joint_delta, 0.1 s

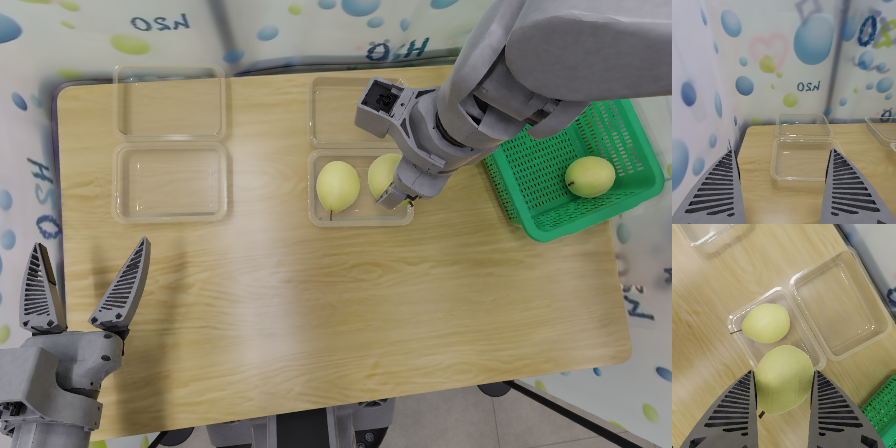R joints 78 -36 -136 -112 115 -61 -1, 417 -165 130, 0 1 -100, 84 -54 -1, 76. L joints 128 -3 -8 -163 -5 18 -6, 339 256 157, 92 -1 -39, -1 -100 0, 119. Base. Camera 290 -6 712, 11 -11 -99, -7 -99 10

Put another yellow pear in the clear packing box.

R500500500501500501498495 L500500500500500500500499 B500500500
